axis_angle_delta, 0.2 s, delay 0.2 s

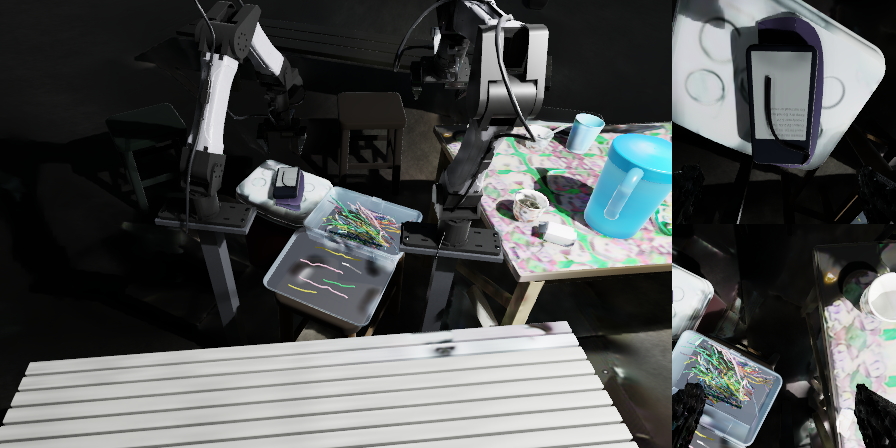R 283 -217 757, 45 7 -89, 14 -99 -1, 92. L 383 190 503, 6 0 -100, 14 -99 1, 93. Camera -716 -136 1229, 74 11 -67, 15 -99 0

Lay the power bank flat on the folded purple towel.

right position: 0.0 0.0 0.0
left position: 0.2 -0.1 0.4; rotation: -0.14 -0.99 0.00 0.4; gripper: 9.4
